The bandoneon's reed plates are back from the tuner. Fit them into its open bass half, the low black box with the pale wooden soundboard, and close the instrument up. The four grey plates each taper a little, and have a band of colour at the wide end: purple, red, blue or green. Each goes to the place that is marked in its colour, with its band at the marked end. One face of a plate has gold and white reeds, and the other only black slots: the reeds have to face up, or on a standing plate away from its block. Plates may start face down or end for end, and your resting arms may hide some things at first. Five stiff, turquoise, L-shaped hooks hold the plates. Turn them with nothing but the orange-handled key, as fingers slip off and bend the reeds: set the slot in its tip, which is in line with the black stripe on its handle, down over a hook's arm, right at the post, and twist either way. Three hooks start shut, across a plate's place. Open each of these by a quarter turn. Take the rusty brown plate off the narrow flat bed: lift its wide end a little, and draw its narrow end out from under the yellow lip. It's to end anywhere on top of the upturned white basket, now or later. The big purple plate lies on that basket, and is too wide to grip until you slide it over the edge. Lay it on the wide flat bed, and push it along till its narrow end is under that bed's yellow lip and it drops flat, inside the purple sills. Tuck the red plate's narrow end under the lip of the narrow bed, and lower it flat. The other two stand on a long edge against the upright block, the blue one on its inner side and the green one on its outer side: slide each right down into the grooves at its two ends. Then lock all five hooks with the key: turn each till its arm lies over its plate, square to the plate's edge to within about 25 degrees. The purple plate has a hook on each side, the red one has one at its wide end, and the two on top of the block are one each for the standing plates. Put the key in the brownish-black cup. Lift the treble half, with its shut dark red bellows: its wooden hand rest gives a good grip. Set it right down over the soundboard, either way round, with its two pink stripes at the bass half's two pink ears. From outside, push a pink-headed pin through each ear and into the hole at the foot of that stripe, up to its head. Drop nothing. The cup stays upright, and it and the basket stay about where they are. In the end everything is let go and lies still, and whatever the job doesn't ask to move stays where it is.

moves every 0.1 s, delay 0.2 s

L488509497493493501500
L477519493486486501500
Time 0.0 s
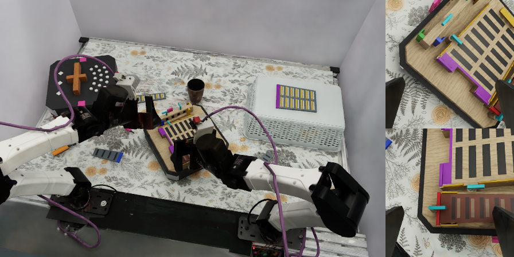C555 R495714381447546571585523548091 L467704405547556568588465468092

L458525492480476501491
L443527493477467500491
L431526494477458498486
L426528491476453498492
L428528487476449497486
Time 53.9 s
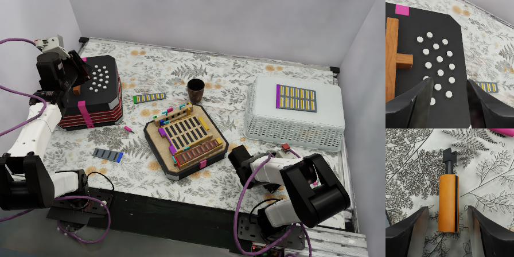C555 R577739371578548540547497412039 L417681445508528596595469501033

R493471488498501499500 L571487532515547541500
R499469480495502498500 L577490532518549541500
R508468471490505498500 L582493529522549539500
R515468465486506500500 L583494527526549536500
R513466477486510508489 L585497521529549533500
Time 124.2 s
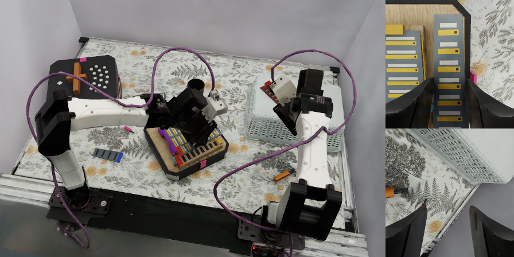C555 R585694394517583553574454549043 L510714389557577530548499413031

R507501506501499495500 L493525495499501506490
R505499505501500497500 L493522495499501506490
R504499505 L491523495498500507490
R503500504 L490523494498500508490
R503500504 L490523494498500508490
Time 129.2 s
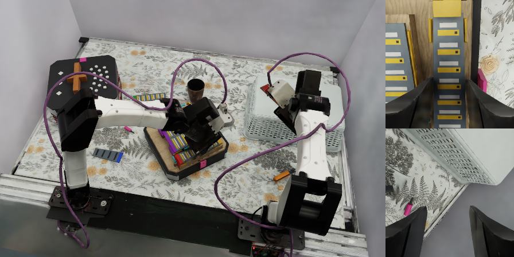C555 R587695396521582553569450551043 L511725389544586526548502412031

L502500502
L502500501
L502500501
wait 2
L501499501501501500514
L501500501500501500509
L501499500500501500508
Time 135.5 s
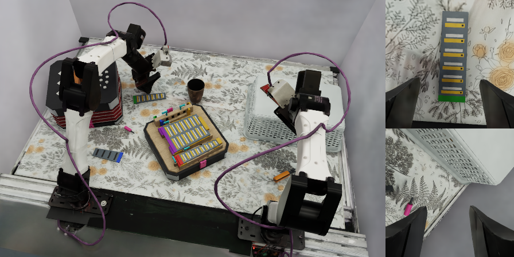C555 R587695396521582553569450551043 L460727461547587514522504403060

L504507498498503498500
L503507498498503498500
L503507498498502499500
L502504498
hold
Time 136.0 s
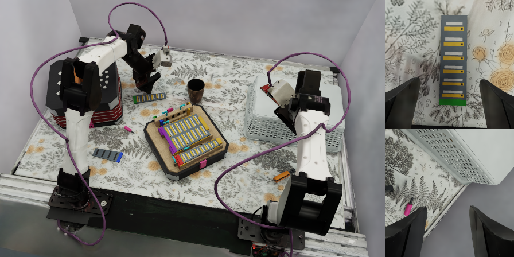C555 R587695396521582553569450551043 L461729461548587512520502402060

hold
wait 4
L499507499
L499515499
L499522499
L499528498
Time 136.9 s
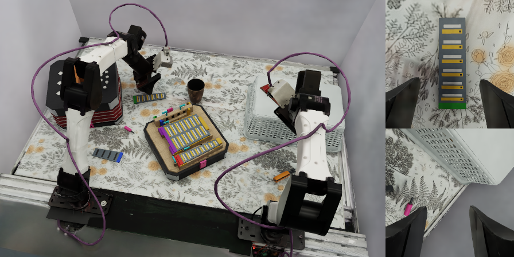C555 R587695396521582553569450551043 L462729461549586512519502402060

L498529498
L499527499
L499524499
L499521499
L499519499
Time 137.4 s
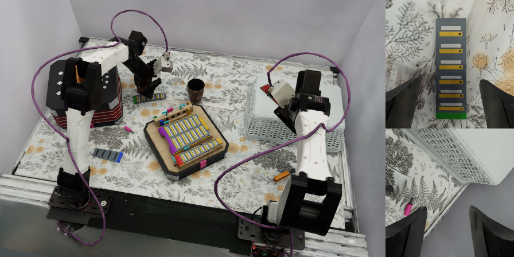C555 R587695396521582553569450551043 L462736461549587511519502402060

L499519499
L498519498
L498518497
L498517496
L498514497
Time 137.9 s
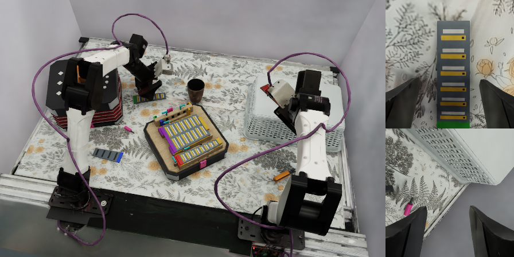C555 R587695396521582553569450551043 L462739461549586512519503402060

L497513496
L497512496
L497511496
L497511496
L497511496
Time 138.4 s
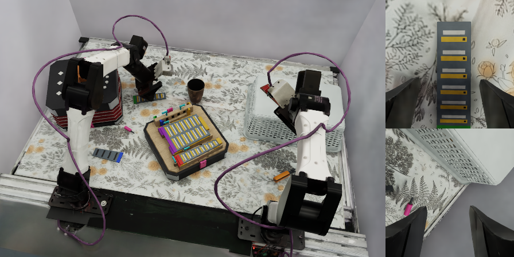C555 R587695396521582553569450551043 L462740462549586512519503402060

L497510496
L498507498
L499503500
hold
hold
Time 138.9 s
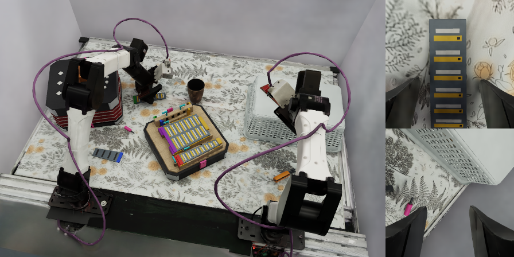C555 R587695396521582553569450551043 L462743460549587510519501402060

hold
hold
hold
L499499500500500500460
L499499500500500500460
L499499500500500500460
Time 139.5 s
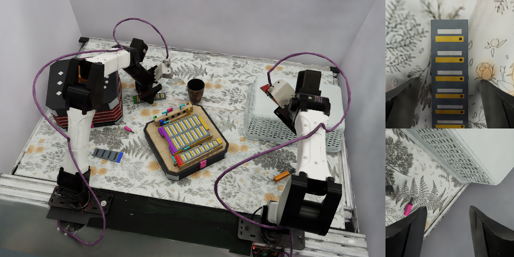C555 R587695396521582553569450551043 L461743461549587511519501402043

L499499500500500500464
L500499500500500500464
L500499500500500500464
hold
hold
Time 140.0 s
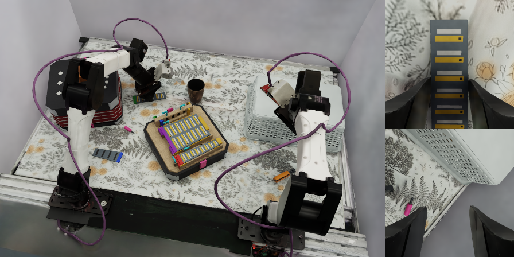C555 R587695396521582553569450551043 L461743460549587511519501402036

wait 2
L500495500
L500490499
R488499511504492502500 L502474494499501500490
R476498521507483505500 L504457489497502500490
R456499531511471507500 L510441479496504499490
R439500537514461509500 L518430473497506497490
R421502536516453510495 L527422461498509494490
R410502532518448511495 L540416452499513491490
R402495523521444512493 L551412443500516486490
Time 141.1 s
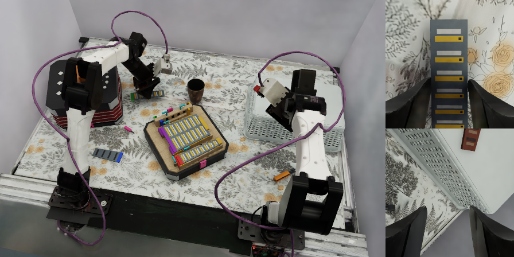C555 R571697404494578562553450568040 L462729454548588503517495402036

R397490516524442513500 L556412439500518482490
R397487503524443514494 L553423430497519480490
R397487492524444514500 L550433425494519478490
R408487483522449514500 L543449418490519479490
R418486477521453514500 L536463413487519480490
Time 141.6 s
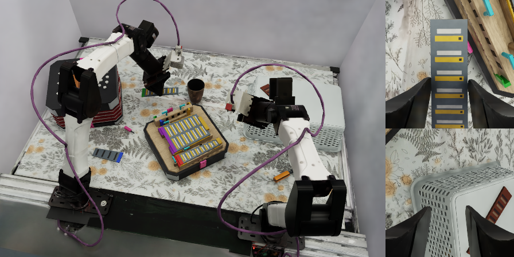C555 R537698407444562556512440579032 L481706434561578491495492400036

R433485474518460513500 L526476417485517484490
R441485472517464512500 L520482425486515486490
R452489472513470510500 L514485438488512488490
R461494472510475509500 L510487447490510489490
R470496476507480508500 L510485459493508489490
